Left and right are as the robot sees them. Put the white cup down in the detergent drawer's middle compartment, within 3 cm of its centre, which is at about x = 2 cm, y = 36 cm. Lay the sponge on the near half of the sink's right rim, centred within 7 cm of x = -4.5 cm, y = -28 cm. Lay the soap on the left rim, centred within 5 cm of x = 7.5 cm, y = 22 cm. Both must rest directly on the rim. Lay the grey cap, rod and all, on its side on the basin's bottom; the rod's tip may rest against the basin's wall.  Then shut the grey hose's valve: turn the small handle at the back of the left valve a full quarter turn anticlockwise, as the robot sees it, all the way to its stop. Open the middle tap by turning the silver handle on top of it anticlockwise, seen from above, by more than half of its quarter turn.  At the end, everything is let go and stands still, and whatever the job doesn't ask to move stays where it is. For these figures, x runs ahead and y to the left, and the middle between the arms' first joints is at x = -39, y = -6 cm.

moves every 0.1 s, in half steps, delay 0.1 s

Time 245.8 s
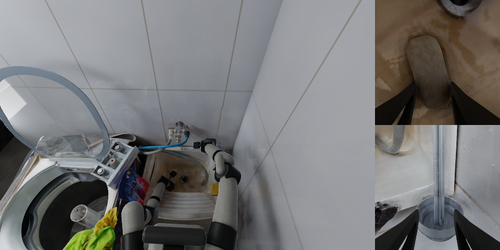C549 R537756416522591534512463592045e535665325 L461847388527595514581486443043e441749312

L496498504
L498500502
hold
hold
hold
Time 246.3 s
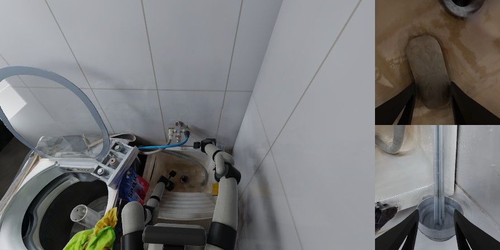C549 R537756416522591534512463592045e535665325 L461847388526595515581487443043e441749312

hold
L500500500502498502518
L500500500502498502518
L500500500500500500514
L500502496
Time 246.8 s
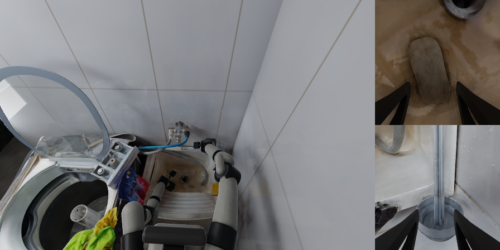C549 R537756416522591534512463592045e535665325 L461846389526595516581487443058e441749312

hold
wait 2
L504502504502490506500
L504504508505480512500
L512504507505476512500
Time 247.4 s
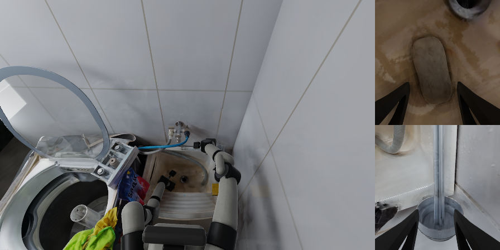C549 R537756416522591534512463592045e535665325 L460846390522596518584490447059e442749312

L514506505505476512500
L508508504505478512500
L510510501503480510500
L508510500502490504500
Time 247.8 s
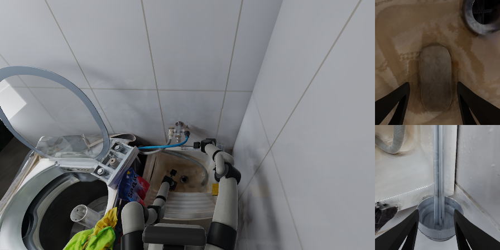C549 R537756416522591534512463592045e535665325 L461847391510596524592500461059e449749312

L508506502
L500500506
L498498504
hold
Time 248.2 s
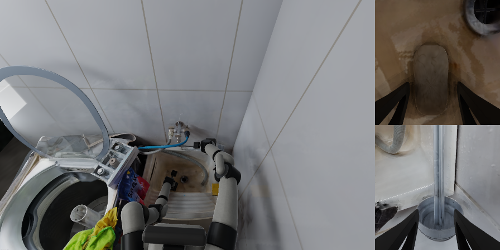C549 R537756416522591534512463592045e535665325 L462849391509596525593500464059e452748314

hold
L496502502
L494506504
L494504502
L500496504
